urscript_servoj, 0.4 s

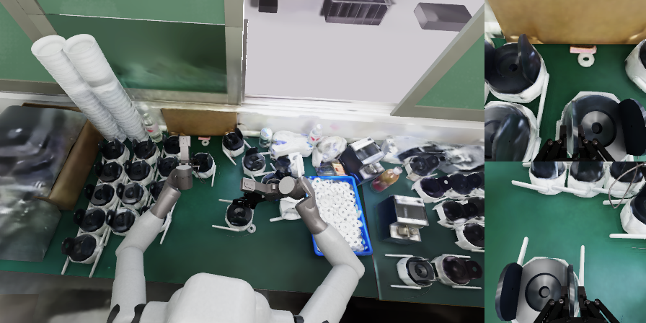R joints 52 40 -48 -95 16 38 71, 430 -40 176, 1 69 -72, 100 -1 0, 12. L joints -45 24 39 -81 -84 49 60, 640 217 120, 69 7 -72, 10 -99 0, 12. Camera 79 -39 1172, 48 1 -88, 6 -100 2
servoj([0.9037, 0.7035, -0.8415, -1.6581, 0.2795, 0.6557, 1.2459]) # right
rq_move(210) # right
servoj([-0.7940, 0.4229, 0.6746, -1.4123, -1.4660, 0.8589, 1.0419]) # left
rq_move(211) # left

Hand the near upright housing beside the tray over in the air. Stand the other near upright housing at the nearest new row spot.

servoj([1.1648, 0.4124, -1.0610, -1.2185, 0.3038, 0.4456, 1.3157]) # right
rq_move(255) # right
servoj([-0.7802, 0.4280, 0.6903, -1.4011, -1.4407, 0.8344, 1.0069]) # left
rq_move(124) # left
